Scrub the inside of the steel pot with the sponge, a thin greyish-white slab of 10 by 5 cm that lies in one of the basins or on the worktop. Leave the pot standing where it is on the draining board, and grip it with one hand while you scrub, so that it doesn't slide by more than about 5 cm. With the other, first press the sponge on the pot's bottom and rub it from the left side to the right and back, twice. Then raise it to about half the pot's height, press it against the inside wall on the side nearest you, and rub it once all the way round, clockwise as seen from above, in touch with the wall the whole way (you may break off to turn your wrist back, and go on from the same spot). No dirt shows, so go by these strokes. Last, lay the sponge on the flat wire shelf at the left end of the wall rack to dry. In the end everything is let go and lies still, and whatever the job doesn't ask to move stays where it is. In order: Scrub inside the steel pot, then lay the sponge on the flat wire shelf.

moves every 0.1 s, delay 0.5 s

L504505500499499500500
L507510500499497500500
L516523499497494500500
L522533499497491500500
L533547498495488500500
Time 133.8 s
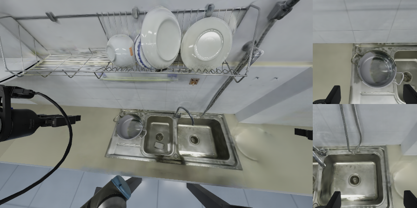C558 R626583275504588548600500492087 L409582289502586550600500495087

L537555498494485500500
L543562498492483500495
L544564498492483500495
L545564498493483499494
L544564498493483498500
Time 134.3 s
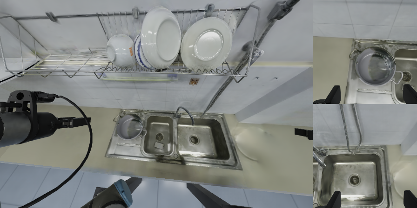C558 R626583275504588548600500492087 L416591289498588547600500504087

L544564498493482498500
L545565498493483498500
L545565497493483498500
L545565497493483497500
L544564497493482497500
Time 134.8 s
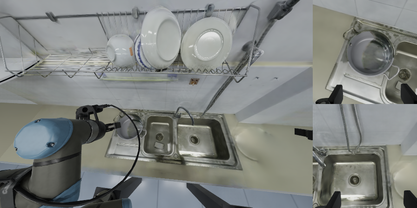C558 R626583275504588548600500492087 L435619288488593535595501530082

L544564498494483496500
L545565498494483496495
L546564498494483495495
L546564498494482495494
L546564498495483495500
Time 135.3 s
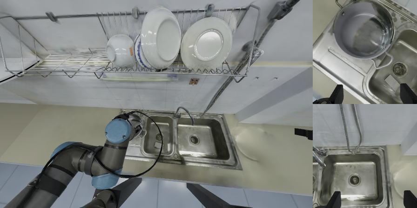C558 R626583275504588548600500492087 L458652287484597519582502558081

L545564498495483495500
L546564498495483495500
L546564499496483494500
L546564499496483494500
L540565498497484494500
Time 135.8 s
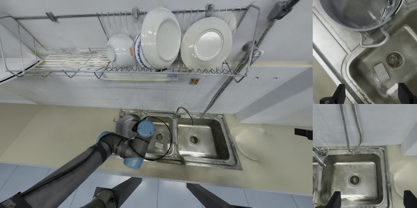C558 R626583275504588548600500492087 L477679287488599507565503576075

L534566499497486495500
L520569498498489496500
L511570499498492497500
L497572499499495498500
L490574500
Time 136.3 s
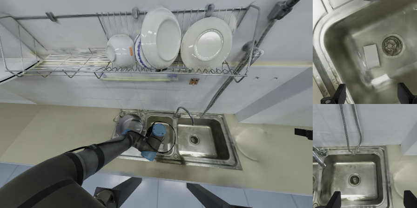C558 R626583275504588548600500492087 L498708286496600498542504591075

L486568500
L489562500
L493547500
L496538500
L499519500
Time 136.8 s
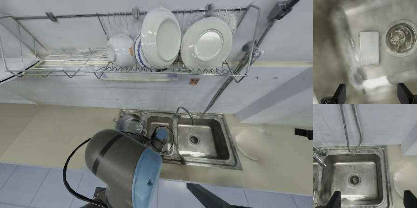C558 R626583275504588548600500492087 L504744286502600495529504596075

L499508501
hold
hold
hold
hold
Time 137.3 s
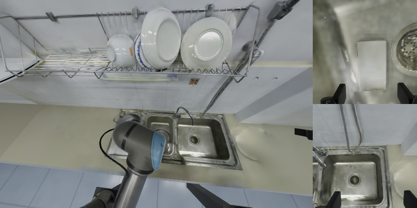C558 R626583275504588548600500492087 L501764286502600495529505596075

L499503501
L498507501
L495515502
L493520503500499501500
L493522503
L494521503
L496516501
L497512501
L499506500500500501460
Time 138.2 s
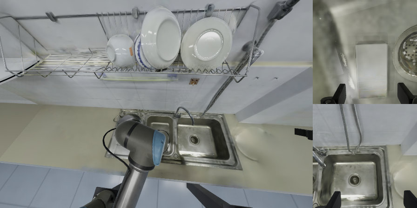C558 R626583275504588548600500492087 L499769286502600495529505596075

L499503500500500501460
L500501500500500500460
L500501500500500500469
L500501499500500500479
L500501498500500500479
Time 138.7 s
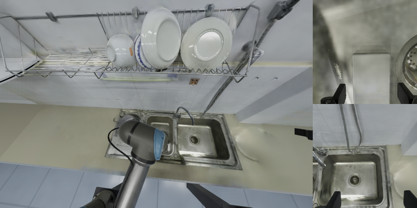C558 R626583275504588548600500492087 L497775287501600495528505596074

L500501499500500500479
hold
hold
hold
R495504500500500501495 L500495500
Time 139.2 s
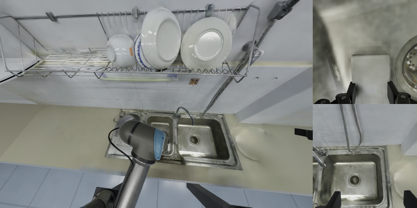C558 R626583275504588548600500492087 L497776287501600495528504596047

R491507501499500502495 L500489500499499500490
R478516502498500504491 L503473501500496500490
R470522504497500505500 L505461503501493500490
R456533505495500508492 L510444503502488500490
R449538506495501510500 L512435503502485500490
R441544506494501511492 L515428503503480501490
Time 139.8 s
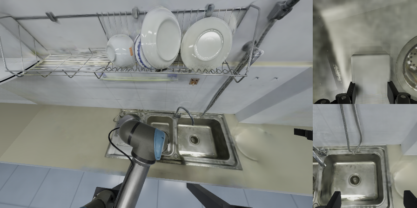C558 R625584275503588548600501492082 L497774287501600494528505596047

R440545506495501511495 L514427502503477501490
R439546506495501512491 L503430502503475501490
R439547507495502512495 L493434503502475501490
R439546507495502512491 L474441504501476501490
R439546507495502512500 L463444505501477501490
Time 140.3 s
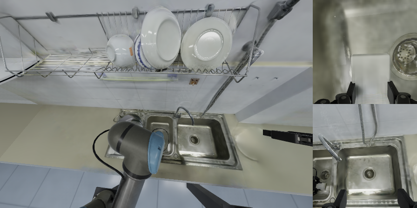C558 R605599277492591542599513491074 L501750288501600496508503600047

R439546506495502513492 L448449505501478500490
R438547506495503513495 L443452506501479500490
R439546506496503513491 L439460511501479500490
R439546506497503513495 L439465516500478500490
R439546506497503513491 L437474525500477500490
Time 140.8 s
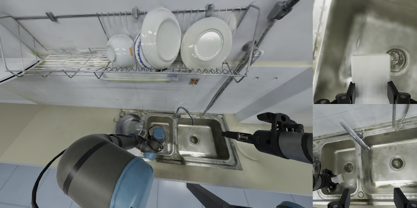C558 R577620280476590535594531487061 L495721288500600499470501595047

R439546506497504513495 L437480530500478500490
R439546506497504513491 L437488537501478500490
R439547506497504514495 L437491541501478500490
R439547506497504513493 L436494544501477500490
R440547506497505513500 L436495543500477500490
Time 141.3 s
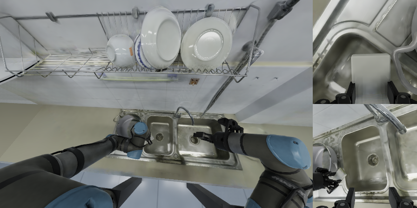C558 R551639283460586531586547481051 L471705293500600499442501581047

R441547508498505512500 L442495538500480500490
R442549510499504511500 L449495534500482500490
R444551512501503509500 L461497525500487500490
R446552513501502507500 L469498521500489500490
R449553514501501505500 L484499510500494500490
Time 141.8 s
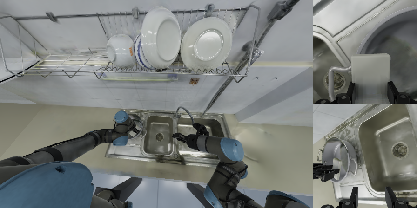C558 R520662286443576531571565472040 L438700311500600500415500552047

R449554515501500504500 L493498505
R455549514502500503500
R460544513502500503500
R471533510
R477527508501500502500
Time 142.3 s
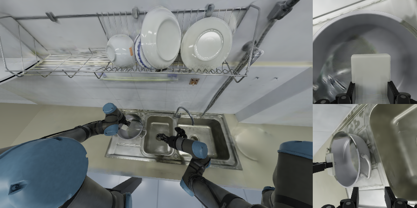C558 R497682291434567534560574469040 L421699322500600499406501534047

R488514504
R495507501
hold
hold
R497503501 L498506501
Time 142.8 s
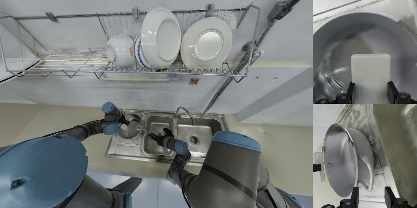C558 R478702296431563535556577471040 L421699322500600499405501533047

R494506503 L497512501
R488512506 L494528501
R484516509 L491539500
R480520511 L488551500
R479521512 L487555501
R482519510 L489550501
R485515508 L490541501
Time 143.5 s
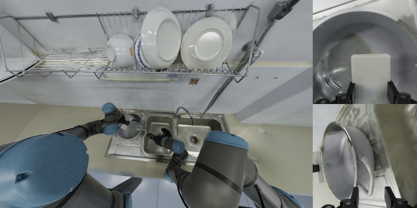C558 R475705298431563536556578472040 L420701323500600500405500532047

R491510504 L493527501
R494507503 L495520501
R498504501 L497513501
R499503501 L498510500
R500501500499500500460 L499505501
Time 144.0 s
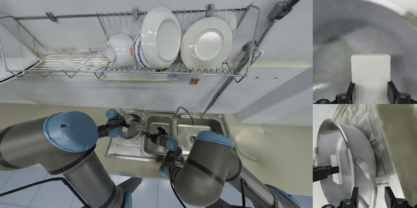C558 R466714303431563536556578472040 L414724323500600500405500532047

R500501500500500500460 L500502501
R500500500500500500463
R500500501500500500479 L500502500
R500501500500500500489
R500501500500500500489
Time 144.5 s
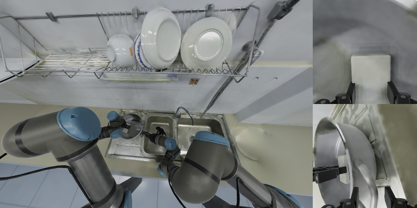C558 R464716304431563536556578471038 L413730323500600500405500532047

R500500500500500500489
hold
hold
L499500500
L498500500
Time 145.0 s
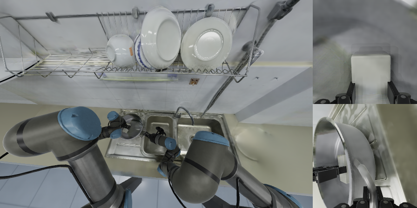C558 R464716304431563535556578471011 L413730323500600500405500532047

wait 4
L506500500
L512501500
L516501500
L516501499
L516500499
L516501499
L516501499
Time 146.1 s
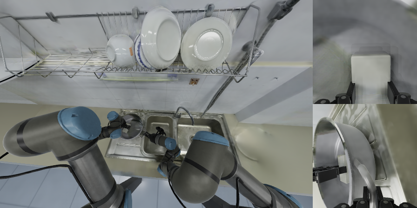C558 R464716304431563536556578471011 L414730323500600500405500533047

L517501499
L517501499
L517501499
L517501499
L516501499
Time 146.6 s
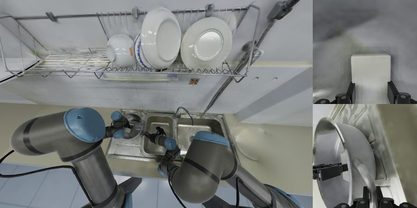C558 R464716304431563536556578471011 L420731324500600500405500533047

L516501499
L516501499
L517501498
L517501498
L517501498
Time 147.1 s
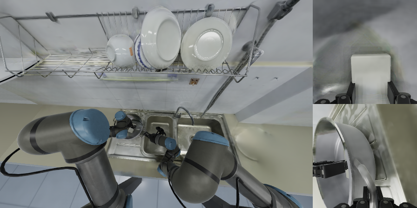C558 R464716304431563536556578471011 L428731324500600500405500533047

L516501499
L504501499
L492500499
L485500499
L485500498
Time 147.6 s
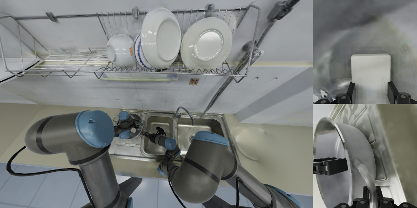C558 R464716304431563536556578471011 L435731324500600500405500533047

L485499498
L485499499
L485499499
L484499499
L484499499
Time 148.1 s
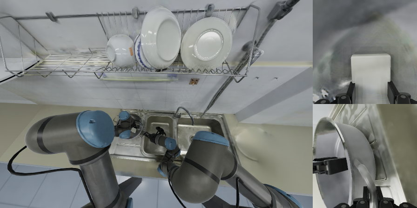C558 R464716304431563535556578471011 L433731324500600500405500533047

L484499499
L485499499
L485499499
L485499499
L485498499
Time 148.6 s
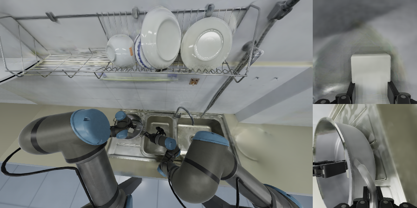C558 R464716304431563535556578471011 L426731324500600500405500533047

L485498499
L485499499
L484499499
L485499499
L497499499
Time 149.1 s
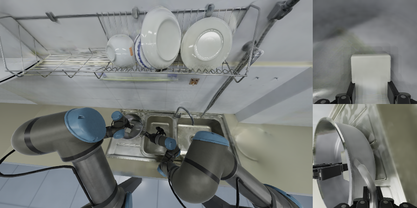C558 R464716304431563535556578471011 L420731324500600500405500533047

L509499499
L516500499
L516500499
L516500500
L516500499
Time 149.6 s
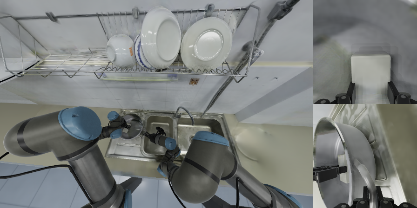C558 R464716304431563535556578471011 L413730323500600500405500533047

L516500499
L516501499
L516502499
L516503500
L517502500
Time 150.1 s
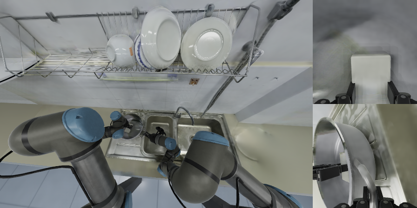C558 R464716304431563535556578471011 L420730324500600500405500533047

L517501499
L516501498
L516501498
L516501499
L517501499
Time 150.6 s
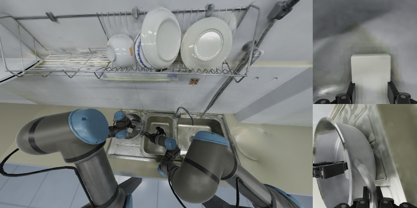C558 R464716304431563535556578471011 L427731324500600500405500533047

L517501498
L517501498
L504501498
L492500499
L485500499
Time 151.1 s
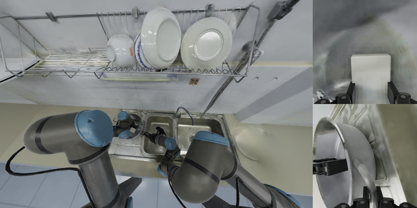C558 R464716304431563535556578471011 L433731324500600500405500533047

L485500498
L485499498
L485499499
L485499499
L484499499
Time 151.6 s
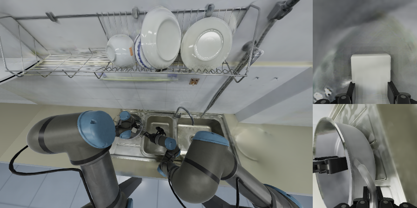C558 R464716304431563535556578471011 L434731324500600500405500533047

L484499499
L484499499
L485499498
L485499498
L485499499
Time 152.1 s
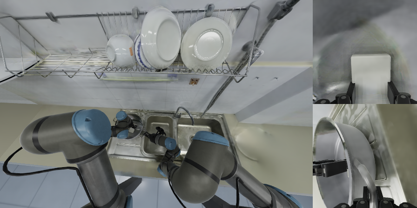C558 R464716304431563535556578471011 L427731324500600500405500533047

L485499499
L485499499
L485499499
L485499499
L485498499
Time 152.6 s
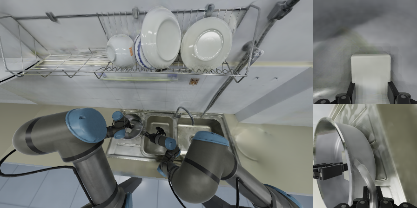C558 R464716304431563535556578471011 L420731323500600500405500533047

L490498500
L498479489
L503460479
L503465482
L500486493
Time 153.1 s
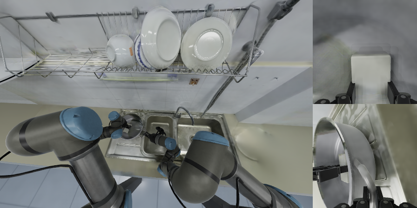C558 R464716304431563535556578471011 L413731323500600500405500533047

L500502499
hold
L500500500
L500500500
hold
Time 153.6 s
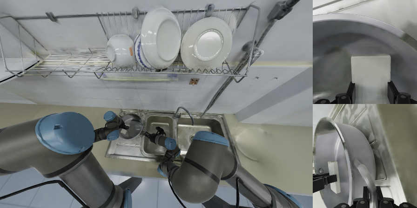C558 R464716304431563535556578471011 L413720318500600500405500533047

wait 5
L504501496
L508502493
L517504483500498500490
L524504478
L524504477500497500490
L519503482
L510502488
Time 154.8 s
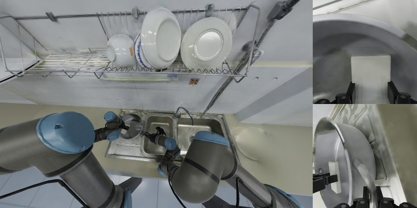C558 R464716304431563535556578471011 L414721318500600500405500533047

L504500491
L496499496500506500490
L493499498500512500490
L489500501500521500490
L487499503500525500490
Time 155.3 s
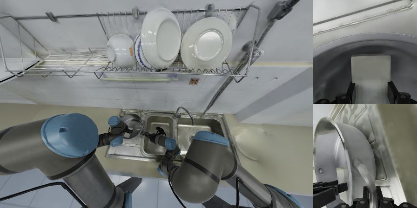C558 R464716304431563535556578471011 L423723309500600500405500530047

L485499505500527500490
L485499506500527500490
L487499507500527500490
L488500508500528500490
L489500509500527500490
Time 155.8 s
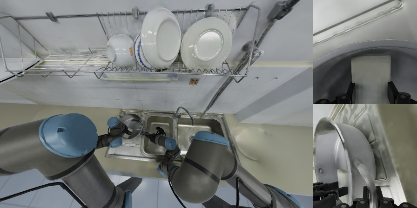C558 R464716304431563535556578471011 L420723308500600500414500550047

L488501509500527500490
L490500510500527500490
L491501511499528500490
L492500513499528500490
L493501513499527500490
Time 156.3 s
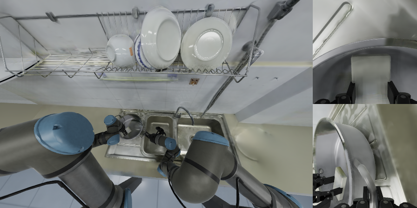C558 R464716304431563535556578471012 L414722312500600500440500580047

L495500513500527500490
L496501513500527500490
L497500514500528500490
L498501514500527500490
L500500514500527501490
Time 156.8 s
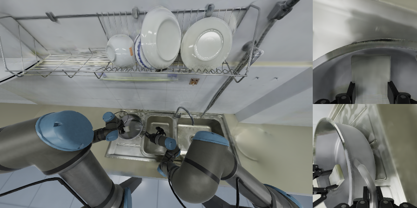C558 R464716304431563535556578471011 L410722318500600500485500599047

L501501515500527501490
R500500500500499500490 L503500515500528500490
R500500500500497500490 L504501514500528500490
R500500500500496500490 L505501513500528500490
R500500500500497500490 L506501514500527500490
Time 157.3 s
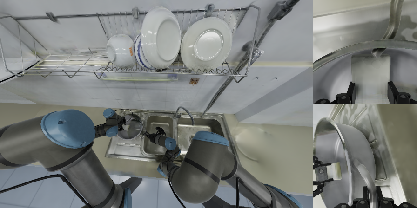C558 R464716304431563535556578471011 L409722324500600500524500597047

R500500500500498500490 L506500511500523500490
R500500500500498500490 L506500509500519500490
L503500504500511500490
L501501502499504500490
hold
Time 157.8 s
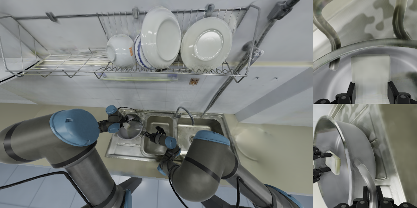C558 R464716304429563533557578473012 L411723331500600500567500574047

hold
hold
hold
L503501504500507500490
L506501508500514500490
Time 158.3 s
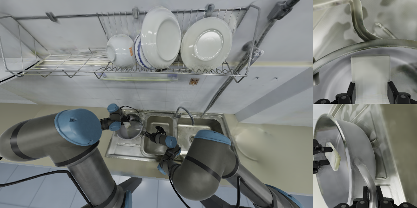C558 R464716304429563532557578474012 L412722333500600500578500562047

R500501500 L512500514500525500490
R500501500500499500490 L514500516500530500490
R500500499 L518500515501535500490
R500500499500498499490 L519500512501535500490
L520500509501535500490
L519500508500535500490
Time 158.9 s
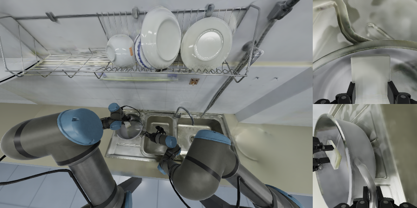C558 R464716304429563532557578474012 L414723336500600500587500550047

L520500504500535500490
R500500500500499500490 L520500503500535500490
L520500500500534500490
L520501498500535500490
R500500499500498500490 L520500496500535500490
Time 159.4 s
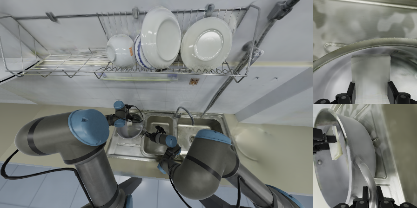C558 R464716304428563530558578475013 L423723341500600500600500496047

L519500493500535500490
L518500490500535500490
L517499490501535500490
R499500500500499500490 L515499488501535500490
L514499487500535499490
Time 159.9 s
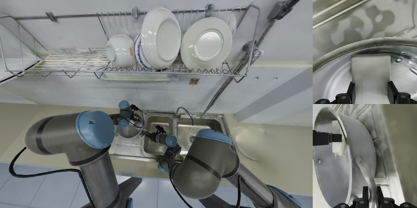C558 R464716304428563530558578476013 L431723341500600500582500443047

R500500499500498500490 L512498485500535499490
L511498484500535499490
L509498482501535500490
R500500500500501500490 L507499482501535500490
R500500500500502500490 L504499481500535500490
